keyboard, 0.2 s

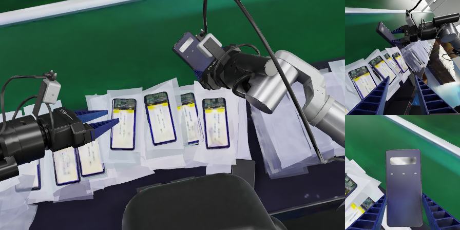R 82 1015 365, -50 74 45, 65 -3 76, 65. L -137 859 185, 82 42 39, 58 -66 -49, 51. Camera 1152, 0 98 21, 100 0 0

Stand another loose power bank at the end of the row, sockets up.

R> a26 r19 s37 i7 q5 j4 x41 L> d1 s1 i1 x1
